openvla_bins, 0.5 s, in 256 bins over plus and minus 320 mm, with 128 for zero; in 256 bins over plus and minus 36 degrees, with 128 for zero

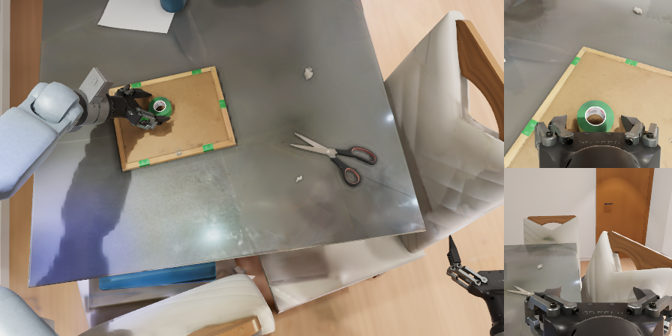R 419 123 930, -4 -79 61, 100 -3 2, 103. L -228 -150 1221, 53 -10 84, 61 74 -29, 81. Camera 1110, 0 -37 -93

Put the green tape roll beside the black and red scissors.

128 128 128 128 128 128 255 129 128 130 128 128 128 197
